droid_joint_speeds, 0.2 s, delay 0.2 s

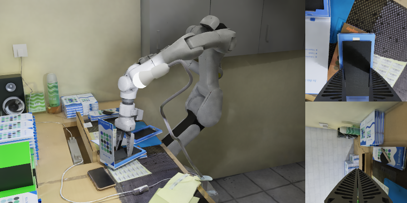R joints -127 12 9 -167 96 -14 -56, 434 -253 268, 92 0 -38, -38 0 -92, 0. L joints -19 34 140 -63 4 -35 -44, 607 303 50, 13 5 -99, -44 90 -1, 71. Camera 972 1679 820, -33 -88 -34, -94 35 0

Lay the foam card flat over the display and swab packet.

[0.00, 0.00, 0.00, 0.00, 0.00, 0.00, 0.00, 1.00, 0.04, -0.02, 0.00, 0.02, 0.00, 0.03, 0.00, 0.44]
